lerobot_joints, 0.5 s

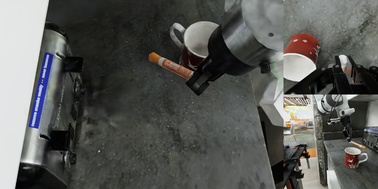R joints 28 23 -24 -136 -21 169 63, 549 17 122, 21 -20 -96, 62 78 -2, 18. Camera 631 282 558, 3 -46 -89, -100 -7 0
{"j1.pos": 27.7, "j2.pos": 23.2, "j3.pos": -24.0, "j4.pos": -136.3, "j5.pos": -20.8, "j6.pos": 168.7, "j7.pos": 63.3, "grip.pos": 20}

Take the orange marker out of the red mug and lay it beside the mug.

{"j1.pos": 56.6, "j2.pos": 48.3, "j3.pos": -46.2, "j4.pos": -135.6, "j5.pos": -22.6, "j6.pos": 189.5, "j7.pos": 86.1, "grip.pos": 0}
